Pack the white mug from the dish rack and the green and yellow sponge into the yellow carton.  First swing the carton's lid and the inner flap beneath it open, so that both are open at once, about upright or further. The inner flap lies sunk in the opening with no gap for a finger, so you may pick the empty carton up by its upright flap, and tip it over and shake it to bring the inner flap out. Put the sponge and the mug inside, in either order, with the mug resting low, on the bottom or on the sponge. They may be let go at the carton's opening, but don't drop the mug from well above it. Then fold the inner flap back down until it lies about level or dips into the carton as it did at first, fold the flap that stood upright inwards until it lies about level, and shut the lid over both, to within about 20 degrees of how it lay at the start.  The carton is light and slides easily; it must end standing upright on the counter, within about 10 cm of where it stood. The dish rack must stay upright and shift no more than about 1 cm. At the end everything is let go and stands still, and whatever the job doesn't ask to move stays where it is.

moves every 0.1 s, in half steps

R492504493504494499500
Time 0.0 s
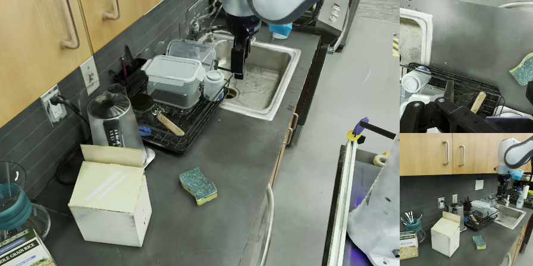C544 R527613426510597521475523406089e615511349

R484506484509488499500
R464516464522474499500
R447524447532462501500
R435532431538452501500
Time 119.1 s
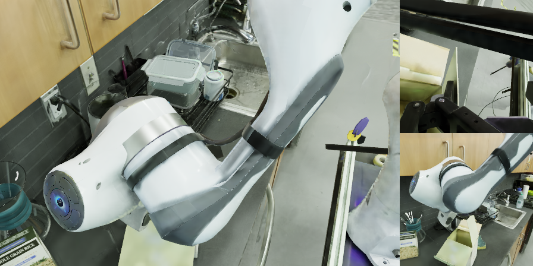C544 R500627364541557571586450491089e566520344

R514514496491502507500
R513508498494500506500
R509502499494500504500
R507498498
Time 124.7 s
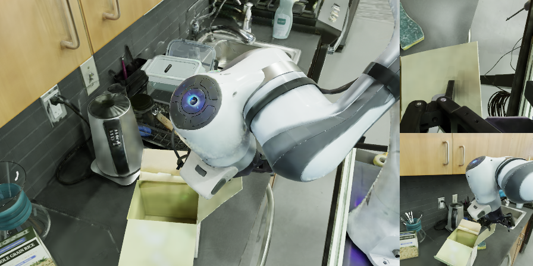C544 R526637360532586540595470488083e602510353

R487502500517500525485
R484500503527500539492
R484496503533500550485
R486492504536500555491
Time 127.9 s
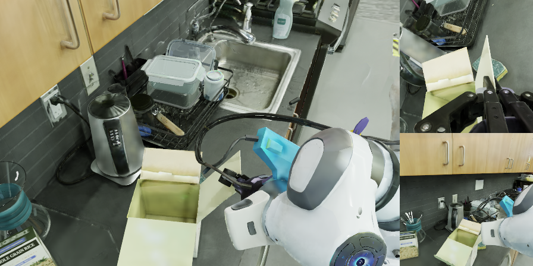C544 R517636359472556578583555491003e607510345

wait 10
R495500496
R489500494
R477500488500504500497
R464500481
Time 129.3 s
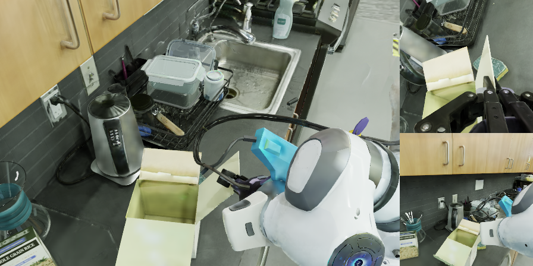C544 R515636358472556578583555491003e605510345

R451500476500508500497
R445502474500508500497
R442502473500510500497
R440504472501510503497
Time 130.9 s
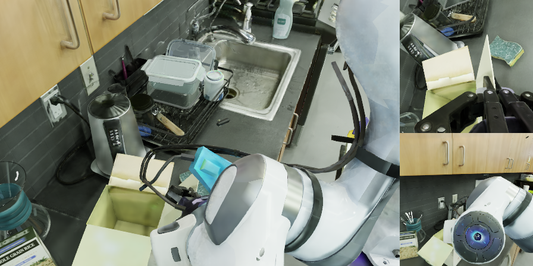C544 R495636349480556580582554483003e580514344

hold
hold
hold
hold
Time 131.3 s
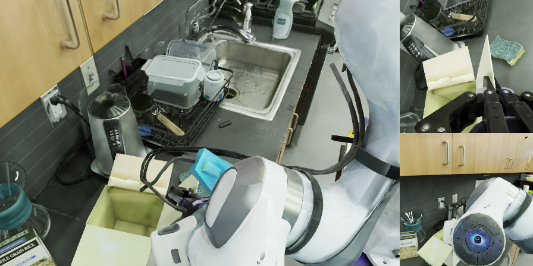C544 R495636349479556580582555483003e579514344

hold
hold
hold
R500498500500500500517
R500498500500500500517
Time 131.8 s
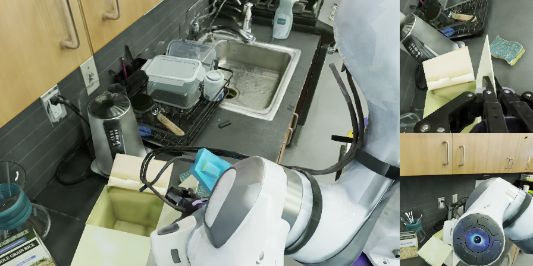C544 R495636349480556580582555483009e579514344

R500498500500500500515
R500498500500500500506
hold
hold
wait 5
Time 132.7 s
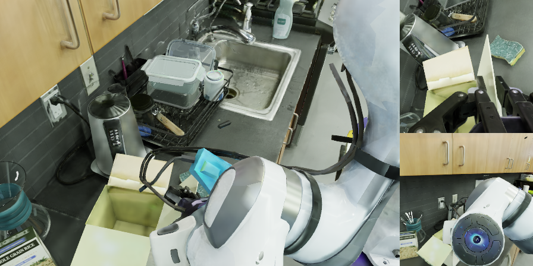C544 R495636349479556580582555483020e579514344

R502498501500500500518
R502498501500500500518
R509484499500500500526
R516470497500500500517
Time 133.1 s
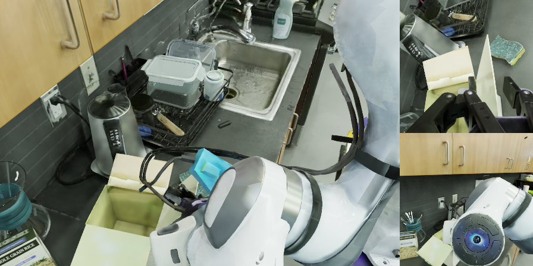C544 R494635348479556580582555483045e580514344

R530444498497502501518
R546422501493502502510
R557418518481508506519
R564422535469512510510
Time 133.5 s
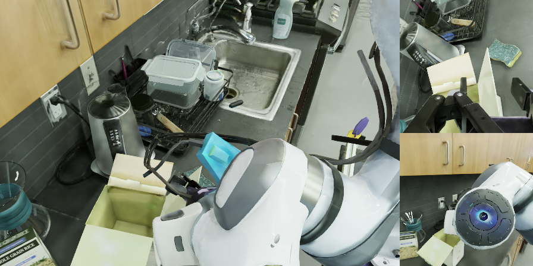C544 R498627348482559579580556477064e590512344

R563440556450516514519
R559454572438520519510
R556466581434524524512
R555474579433528527505
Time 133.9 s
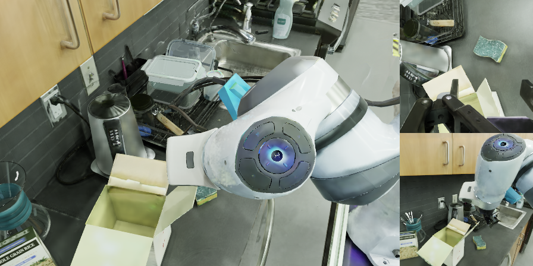C544 R505620359487577563570552451080e613511347

R545494575439540529505
R536510572445550529500
R525528573450560527500
R515540573453568526500
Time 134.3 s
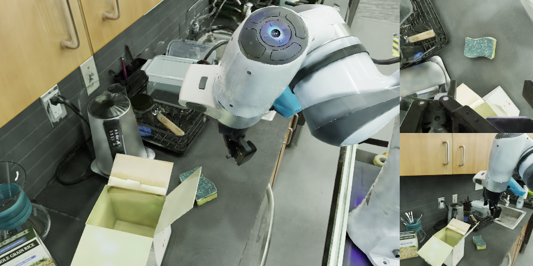C544 R510620372490589544546543422083e626513350

R508546573455574526500
R504548573457578525500
R502550573457580525505
R497550573458580523505
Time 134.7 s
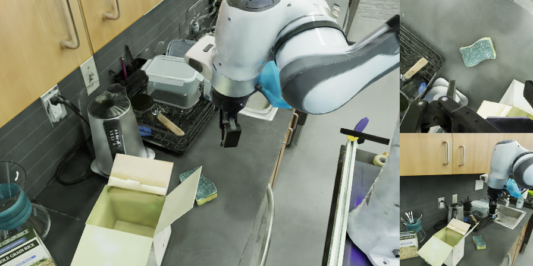C544 R512626385494596528507528404087e623512350

R495550575458580523500
R492548576459580521500
R485560571464578519500
R477572564469576517500
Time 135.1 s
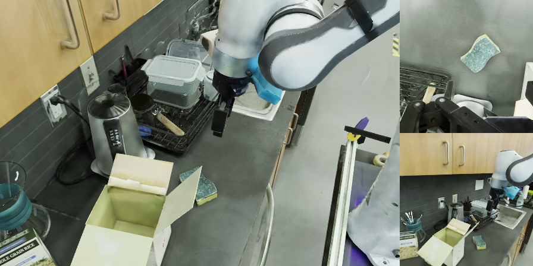C544 R513633396493599511466508406088e615511354

R468602548479570512500
R461628537485566505500
R458648528491562501500
R455658526492560497500
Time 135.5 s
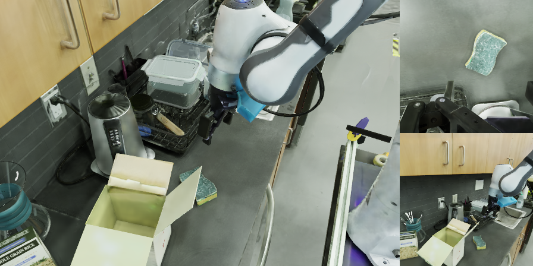C544 R510649400492600506438499422088e598511360

R455658526495558496500
R454654528495556496500
R460626524496544499500
R465598522498534499500
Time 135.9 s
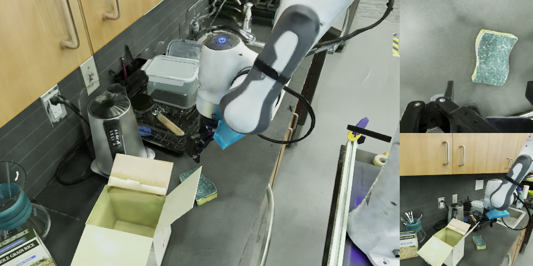C544 R506670402496600504421499439088e576516367

R472558518500522500500
R480528514499514502500
R484508509501510504500
R489500507501508504500
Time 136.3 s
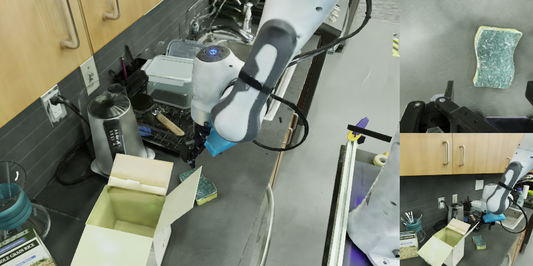C544 R504675404497600504417500444088e568520369

R494498506501506504500
R494500504501504504500
R497500503
hold
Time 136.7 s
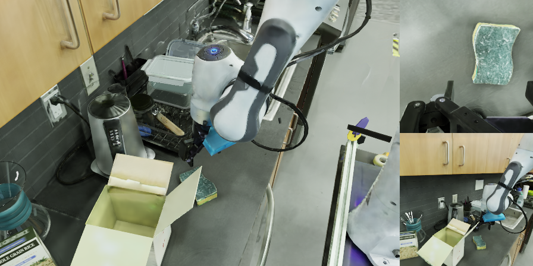C544 R503675404496600505416499446088e568520369

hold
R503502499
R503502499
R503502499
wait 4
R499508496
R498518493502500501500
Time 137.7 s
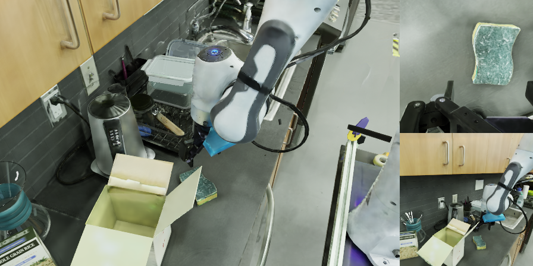C544 R503676404495600505416499446088e567521370

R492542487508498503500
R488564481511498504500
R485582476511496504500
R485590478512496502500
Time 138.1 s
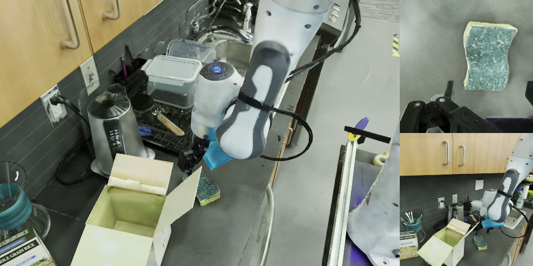C544 R502684401492599508417498445088e560525369

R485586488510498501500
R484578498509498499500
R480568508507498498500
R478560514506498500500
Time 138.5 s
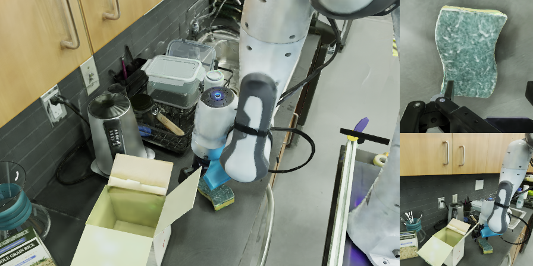C544 R501695398492599511417499445088e550533368

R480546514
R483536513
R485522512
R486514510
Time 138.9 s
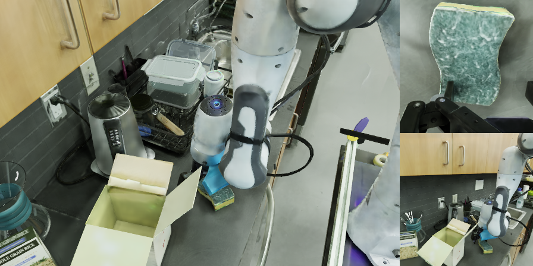C544 R501699399491599512417499445088e545537369

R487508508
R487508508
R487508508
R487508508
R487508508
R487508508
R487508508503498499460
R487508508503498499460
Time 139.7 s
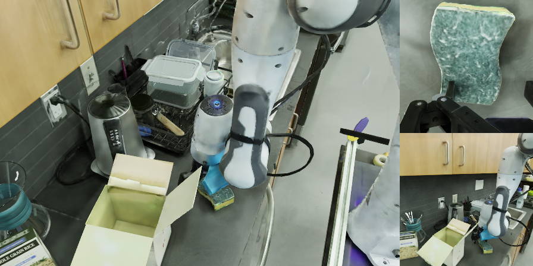C544 R501699399491599512416499445081e546536369

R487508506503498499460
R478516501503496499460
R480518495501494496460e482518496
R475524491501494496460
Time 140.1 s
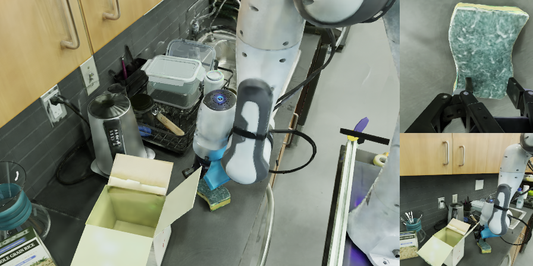C544 R502696401490599513416499446043e548535369

R478526490501494496460
R482530490499496496461
R485530488499496496470
R485532488499496496480
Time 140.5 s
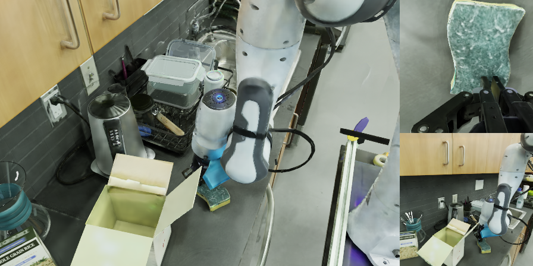C544 R500696401489599513416498445006e548534369

R489532490500496494489
R493532491500498494500
R494530494500498494500
R494530494500498494500
R494530494500498494500
R494530494500498494500
R494530494500498494500
R494530494500498494500
R494530494500498494500
R494530494500496494500
R494530494500496494500
R494530494500496494500
R494530494500498494500
R494530494500498494500
R494530494500498494500
R494530494500498494500
R494530494500498494500
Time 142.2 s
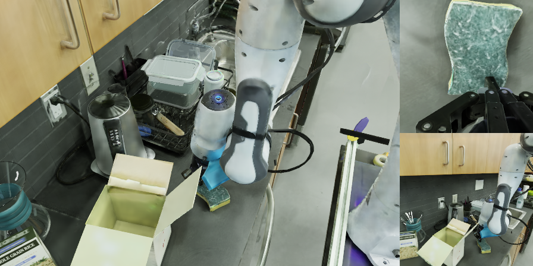C544 R500696401489599512416498445000e547535369

R494522492500498494515
R494512492500498494515
R499490491500498494528
R508468494500498494519
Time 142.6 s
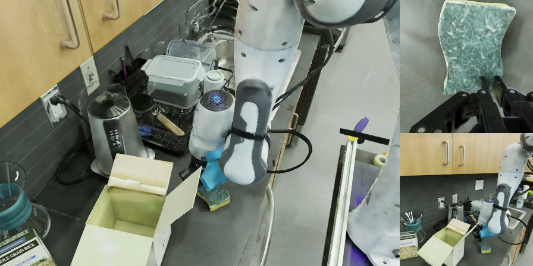C544 R498696400489599512417497445018e548534368

R517452493499498491537
R525440490499498491531
R537444485497500490540
R546454478497500490535
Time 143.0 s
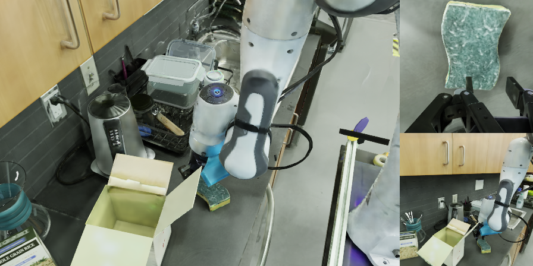C544 R500691399490599512417498445052e552530368

R554468474495500490540
R556478473495500490533
R550482477494500492524
R543484481496500492516
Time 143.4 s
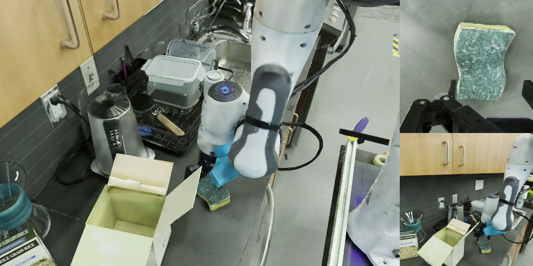C544 R506689396492599510416499446086e555527367

R531486485496500494507
R520488490
R513498494
R510510497
